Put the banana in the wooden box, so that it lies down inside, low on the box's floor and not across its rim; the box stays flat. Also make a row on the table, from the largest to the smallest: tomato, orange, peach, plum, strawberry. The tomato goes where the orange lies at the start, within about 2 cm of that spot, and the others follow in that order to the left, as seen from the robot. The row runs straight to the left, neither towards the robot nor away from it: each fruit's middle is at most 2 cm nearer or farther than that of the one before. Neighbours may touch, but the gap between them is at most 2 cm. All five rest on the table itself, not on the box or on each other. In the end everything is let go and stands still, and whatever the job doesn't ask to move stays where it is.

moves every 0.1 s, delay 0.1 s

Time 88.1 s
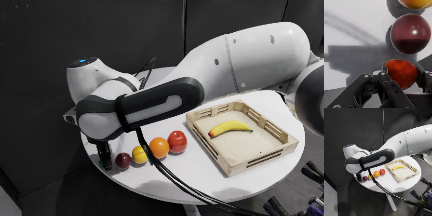C534 R454629358498600501540502409042e567542317

R508513497499497497490e500504499
R506511495499497498490
R503507493499497499490e500502499
R502506492498497499490
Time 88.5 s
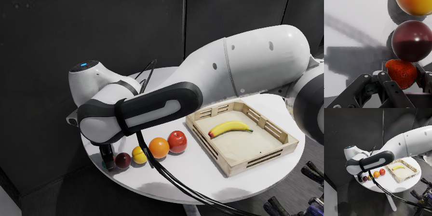C534 R455631359499600502541502409042e567542317

R504506493498498499490e500501500
R505506495
R505506498e500502499
R503502499e500503498
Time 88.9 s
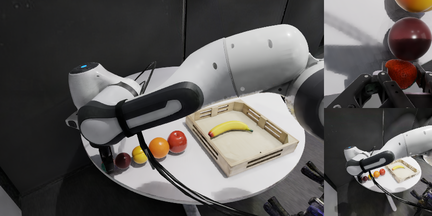C534 R456633357500600500542500409042e567542317

Re499504497
Re499505496
Re499506495
Re498507494
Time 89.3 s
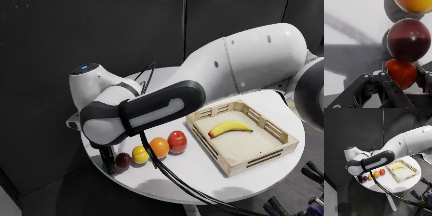C534 R456632357499600500544500410042e567541318

R502501501e498508493
R502501501e498508492
R502501502e498509492
R501500502e498509492
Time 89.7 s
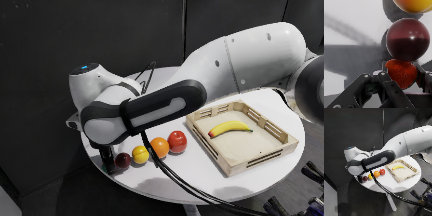C534 R456632357500600500543500410042e568540319

Re498509491
Re497509491
R502502500e497509491
R502502500e497509491
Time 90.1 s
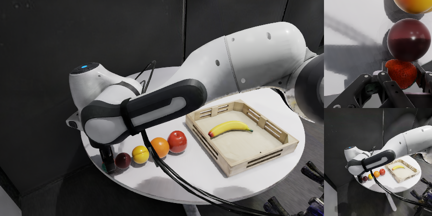C534 R456632357499600500543501410042e568540319

R501502500e497509491
Re497509490
Re497509490
R498498498e497509490
R497497498e497508491
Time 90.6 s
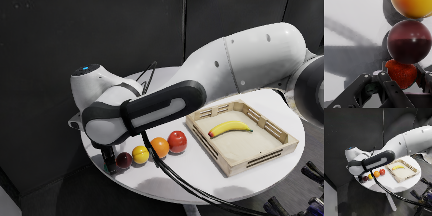C534 R457633357501600500541500409042e568541319

R497497499e498508492
R498497500e498508492
R499498500e498509492
Re498509493
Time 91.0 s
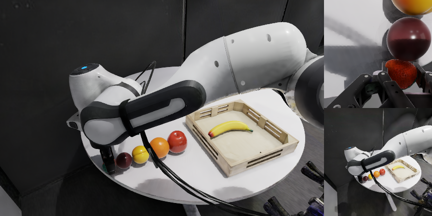C534 R456632357500600500542500409042e568540319

Re498509493
R502502502e498509493
R502505502e498510492
R502506501e498511491
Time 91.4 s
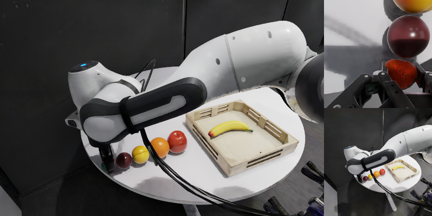C534 R456631357500600500543500410042e568540319

R501505499e497510490
R500503500e497509490
Re497508490
R498499500e497508490
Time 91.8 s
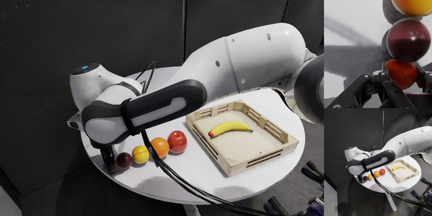C534 R457633357501600500542500409042e568541319

R497498498e497508490
R496497498e497507491
R496497499e497507491
R497497499e497507491
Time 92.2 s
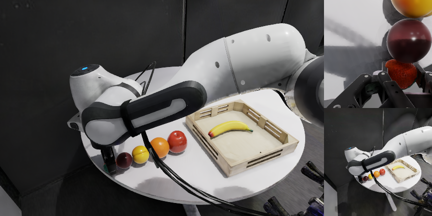C534 R457633357501600500543500410042e568541319

R498497499e497507491
R499498500e497507491
Re497508491
Re497508491
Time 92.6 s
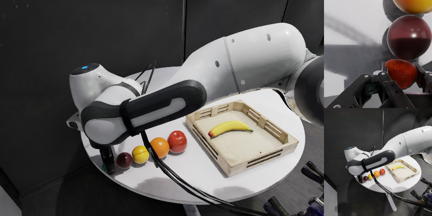C534 R456632357499600500542500409042e568541319

Re497508491
Re497508491
Re498508491
Re498508492
Re498508492
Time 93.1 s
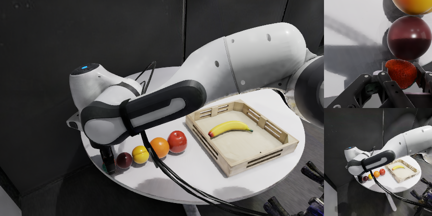C534 R456632357500600500542500409042e568540319

Re498508492
Re499508496
Re500508497
R502501502e500509496
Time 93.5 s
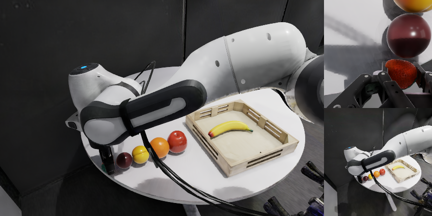C534 R455631356499600501544501410042e568540319

R505504503e499510495
R505506503499502498490e498511493
R503505502e498510491
hold
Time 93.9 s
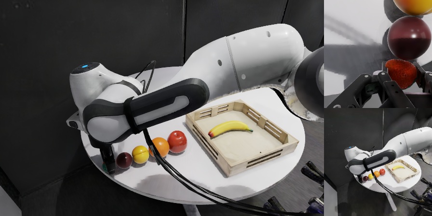C534 R457633357501600499542499409042e568541320

R495497499501499501490
R495497498502498502490e500482504
R497498500501499504490e503469513
R499497504501499506490
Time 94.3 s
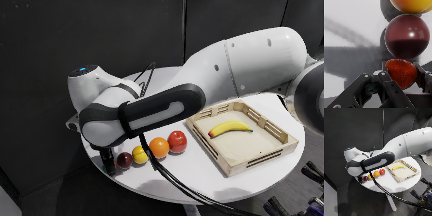C534 R455633356499600501543501409042e567541318

R504497505500500505490
R509497503500501503490
R511497502
R511497500500502501490
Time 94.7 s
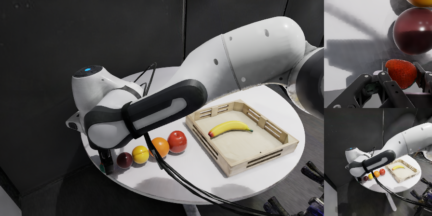C534 R454633357494600502544504410042e568536321

R510497499
R509497499
R511499497
R512504491
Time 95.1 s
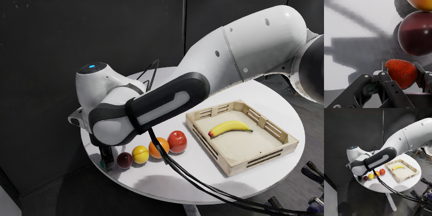C534 R453630361491600504541507409042e569532323

R512511485498498497490
R511517482498498496490
R509518484498498497490
R505514490
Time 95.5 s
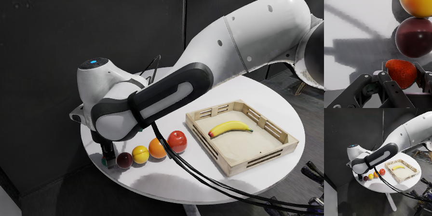C534 R456631358493600503542505409042e570528324

R501507495
R498501500
R496498501
R496498502
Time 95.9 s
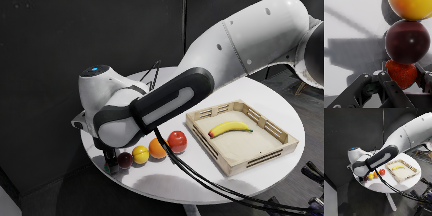C534 R457633357494600502542504409042e570528324

R496498502
R496498502
R497499501
hold
R499502500
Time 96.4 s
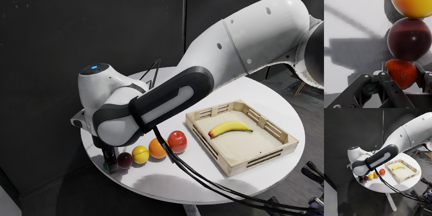C534 R456632357493600502542505409041e570528324

R500503500
R501503500
R501503500
R501503500
hold
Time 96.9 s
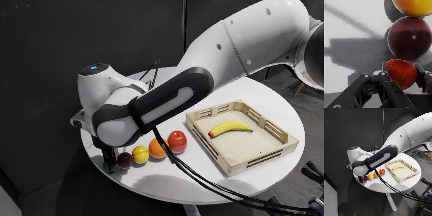C534 R456632357493600502542505409041e570528324

hold
hold
hold
hold
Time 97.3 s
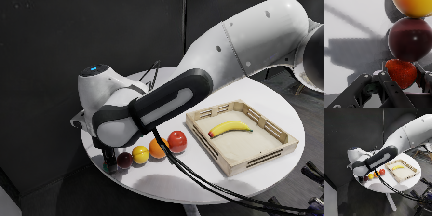C534 R456633357494600502542505410041e570529324

hold
hold
hold
R500500499500500500540
R500500500500500500540
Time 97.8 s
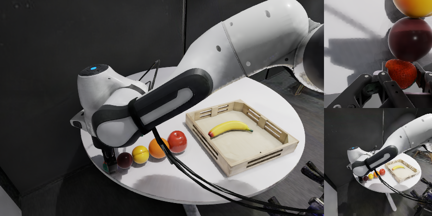C534 R456632357494600502542505410041e570529324

R500499500500500500540
R500499500500500500540
R500491500500500500533
R500483500500500500524
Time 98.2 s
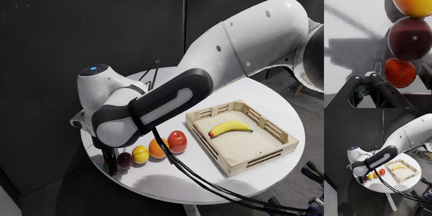C534 R456632357494600502542505410070e570528324

R502466499500500500515
R504451498500500500506
R510438496
R518432494
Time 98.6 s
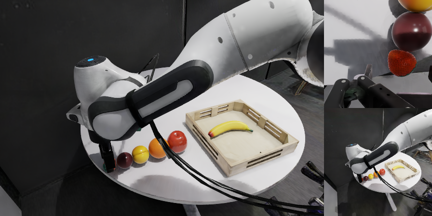C534 R454623358491600503542506410085e571523324

R531433491
R541437488499500497500
R549446485499501497500
R554454483500501496500
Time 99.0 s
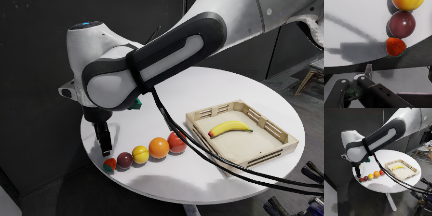C534 R457604357491600502544506410085e575508325

R550466485500502497500
R544476486501502498500
R533486489
R523493492
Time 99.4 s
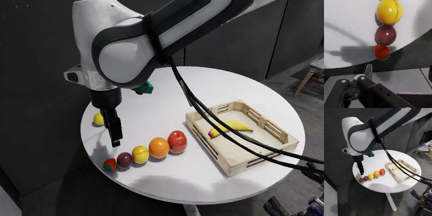C534 R467595354494600501544504410085e581495326

R515497494
R510498495
R510500495
R510503493
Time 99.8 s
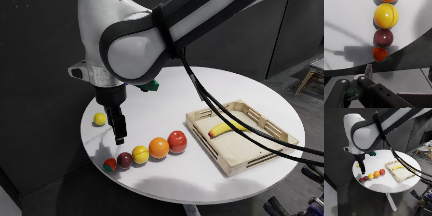C534 R468593354492600502542506409085e584491325

R509507492
R506508494
R502507496
R499504500
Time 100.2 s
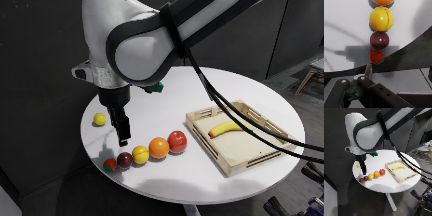C534 R471594352493600502542505409085e585489325

R498501502
R497500503
R497500503
R497500502
R497500502
R497500502
R497500502
R497500502
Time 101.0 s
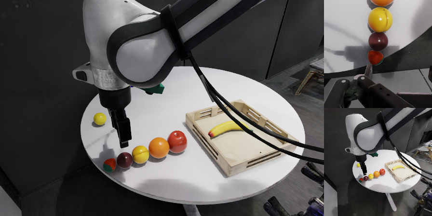C534 R471594352493600502542505409085e586489325

R498501501
R498502501
R499503500
R499503500
R499502500
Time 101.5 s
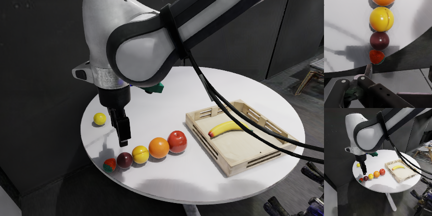C534 R471594352493600502542505409085e585489325

hold
hold
hold
hold
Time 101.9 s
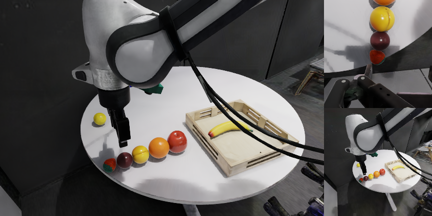C534 R470595352493600502542505409085e585490325

hold
hold
hold
hold
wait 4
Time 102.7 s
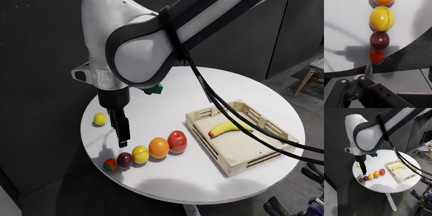C534 R470595352493600502542505410085e585490325

hold
hold
hold
hold
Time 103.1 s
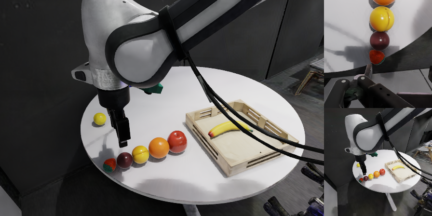C534 R470595352493600502543505410085e585490325

hold
hold
hold
hold
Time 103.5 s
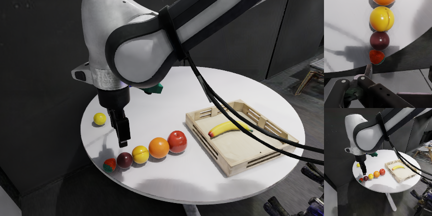C534 R470595352493600502543505410085e585490325

done
